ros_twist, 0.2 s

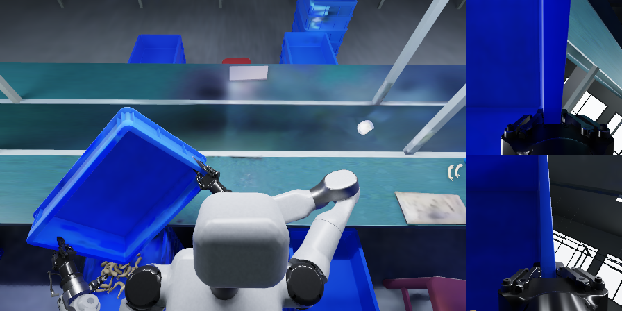R 430 133 370, 72 66 22, 47 -69 55, 16. L 183 641 220, 80 60 6, -47 69 -55, 16. Camera -95 -22 1165, 57 0 -82, 1 -100 0

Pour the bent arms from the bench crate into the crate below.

right_twist: {linear: {x: 0.041, y: -0.025, z: -0.033}, angular: {x: -0.07, y: 0.19, z: -0.08}}
right_gripper: {position: 0.000}
left_twist: {linear: {x: 0.044, y: -0.020, z: -0.014}, angular: {x: -0.05, y: 0.21, z: -0.06}}
left_gripper: {position: 0.000}
